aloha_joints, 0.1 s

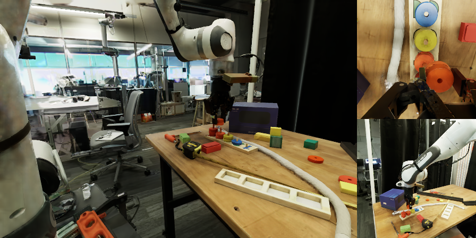R joints 3 20 7 -112 0 132 -72, 605 105 86, 0 2 -100, -99 14 0, 36. Camera 63 -302 246, 62 75 -22, 76 -65 -3
[0.047, 0.342, 0.124, -1.959, -0.008, 2.299, -1.255, 0.44]

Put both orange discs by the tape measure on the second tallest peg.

[0.061, 0.394, 0.117, -1.911, -0.043, 2.289, -1.243, 0.00]
